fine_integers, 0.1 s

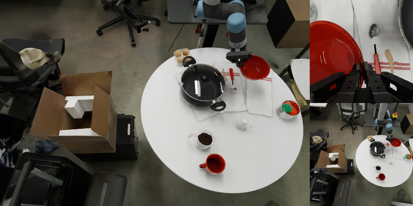R 501 148 179, 8 36 -93, -20 -91 -37, 5. Camera 1234 -305 1106, -47 0 -88, 0 100 0
50073,14797,17916,-27503,2969,-577,499

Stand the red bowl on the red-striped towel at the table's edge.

47583,23067,11723,-27488,3079,-574,0
